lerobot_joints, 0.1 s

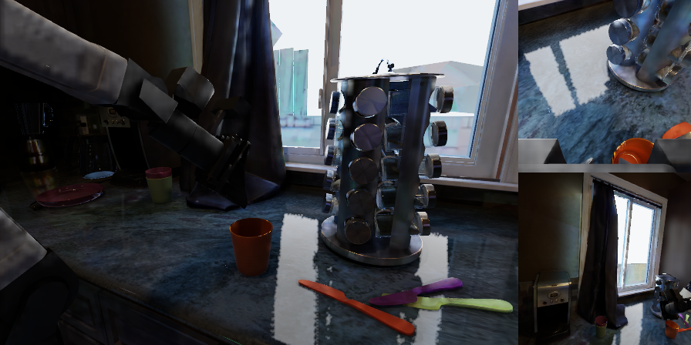R joints -6 68 44 -18 19 13, 308 -81 119, 66 -41 -63, -49 -87 5, 29. Camera -81 -337 297, 85 46 -26, 47 -88 -2
{"j1.pos": -6.2, "j2.pos": 68.0, "j3.pos": 43.6, "j4.pos": -18.0, "j5.pos": 19.5, "j6.pos": 12.8, "grip.pos": 39}

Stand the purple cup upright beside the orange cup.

{"j1.pos": 4.2, "j2.pos": 68.3, "j3.pos": 48.6, "j4.pos": -22.6, "j5.pos": 19.8, "j6.pos": 13.3, "grip.pos": 39}
